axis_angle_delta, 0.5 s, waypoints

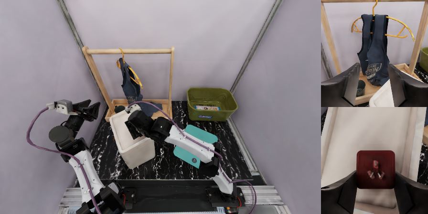R 266 186 291, 63 51 -58, 63 -78 -1, 57. L 308 381 456, 90 -28 33, -29 -96 0, 49. Camera -115 55 869, 69 0 -73, -1 -100 -1

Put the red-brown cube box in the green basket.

right position: -1.9 -2.0 9.0; rotation: 0.65 -0.76 -0.04 13.5; gripper: 3.5
left position: 0.0 0.0 0.0; gripper: 5.0
